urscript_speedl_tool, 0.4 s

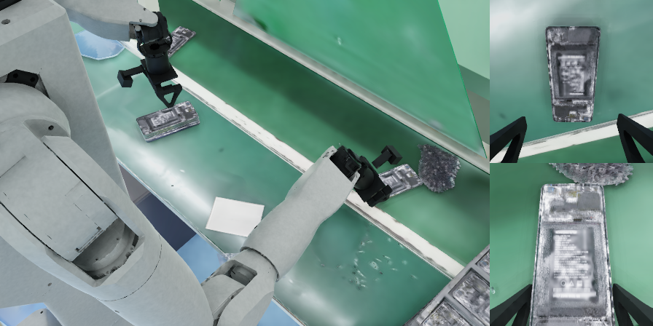R 343 994 705, 59 77 25, 41 -1 -91, 75. L -218 874 927, 0 100 -1, -45 0 89, 89. Camera 997, 0 78 62, 100 0 0

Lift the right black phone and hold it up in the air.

speedl(in_tool([0.001, -0.020, -0.005, -0.04, 0.01, -0.02]), a=5) # right
rq_move(102) # right
speedl(in_tool([0.000, 0.000, 0.000, 0.00, 0.00, 0.00]), a=5) # left
rq_move(0) # left
